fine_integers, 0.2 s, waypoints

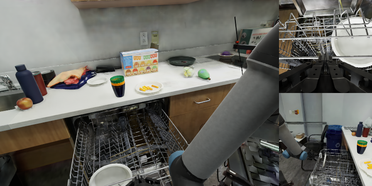R 598 204 -127, 46 -66 -59, 82 58 0, 1. Camera 444 457 366, 39 -80 -45, -91 -41 -7
59792,20350,-12728,10359,20018,-5323,120

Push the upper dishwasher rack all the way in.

60547,19539,-12645,10370,20007,-5293,47
